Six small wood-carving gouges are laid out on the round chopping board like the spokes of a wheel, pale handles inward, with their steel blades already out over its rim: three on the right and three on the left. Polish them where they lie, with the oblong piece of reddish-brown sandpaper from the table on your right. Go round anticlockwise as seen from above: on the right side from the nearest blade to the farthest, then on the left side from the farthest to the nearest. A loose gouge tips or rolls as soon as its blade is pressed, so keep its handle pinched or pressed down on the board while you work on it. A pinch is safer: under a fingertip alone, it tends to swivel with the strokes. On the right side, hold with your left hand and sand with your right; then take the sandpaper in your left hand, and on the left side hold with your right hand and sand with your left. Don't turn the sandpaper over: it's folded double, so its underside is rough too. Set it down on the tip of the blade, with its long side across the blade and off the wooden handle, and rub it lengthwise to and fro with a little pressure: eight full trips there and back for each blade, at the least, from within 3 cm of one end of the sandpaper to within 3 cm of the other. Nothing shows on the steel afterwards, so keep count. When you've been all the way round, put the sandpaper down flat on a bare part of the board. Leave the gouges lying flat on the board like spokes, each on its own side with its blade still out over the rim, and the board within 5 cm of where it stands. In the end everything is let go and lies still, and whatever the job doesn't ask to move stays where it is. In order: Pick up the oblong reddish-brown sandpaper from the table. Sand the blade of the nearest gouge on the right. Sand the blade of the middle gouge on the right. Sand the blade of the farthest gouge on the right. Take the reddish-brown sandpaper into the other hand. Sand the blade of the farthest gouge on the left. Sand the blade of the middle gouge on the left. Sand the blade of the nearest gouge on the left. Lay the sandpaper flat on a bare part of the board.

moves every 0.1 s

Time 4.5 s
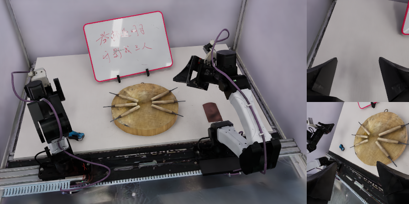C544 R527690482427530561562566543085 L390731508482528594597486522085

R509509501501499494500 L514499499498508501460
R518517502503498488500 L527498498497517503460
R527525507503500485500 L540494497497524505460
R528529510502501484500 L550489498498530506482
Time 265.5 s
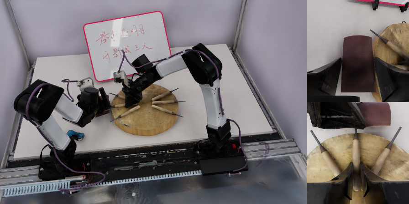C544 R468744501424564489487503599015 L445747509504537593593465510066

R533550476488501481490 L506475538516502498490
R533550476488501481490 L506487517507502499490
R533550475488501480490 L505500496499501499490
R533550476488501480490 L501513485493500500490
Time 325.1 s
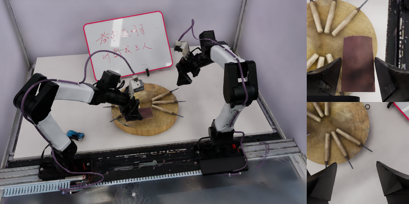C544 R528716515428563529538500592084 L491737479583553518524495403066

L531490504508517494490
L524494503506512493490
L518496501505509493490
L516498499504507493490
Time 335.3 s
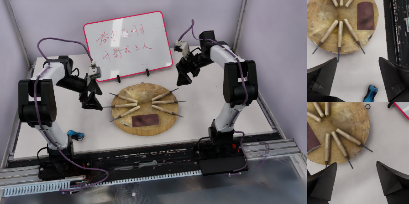C544 R528716515428563529538501592084 L452722481585551510513497401084

L503494500501501496500
L502497499
hold
hold
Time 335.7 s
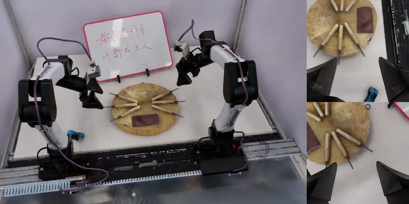C544 R528716515428563529538501592084 L453721481587549509512497401084

hold
hold
hold
hold
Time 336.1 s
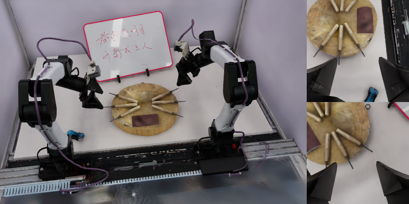C544 R528716515428563529538501592084 L453721481587548509512497401084

hold
hold
hold
hold
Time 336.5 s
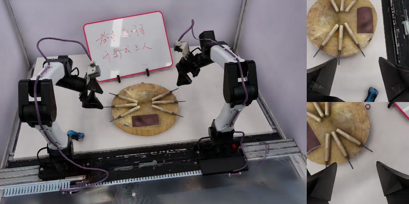C544 R528716515428563529538501592084 L453721481587548509512497401084

hold
hold
hold
hold
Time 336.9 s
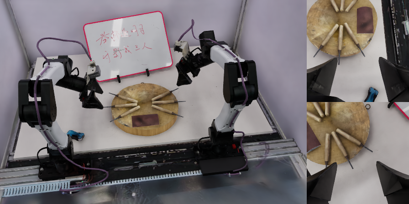C544 R528716515428563529538501592084 L453721481587548509512497401084

done
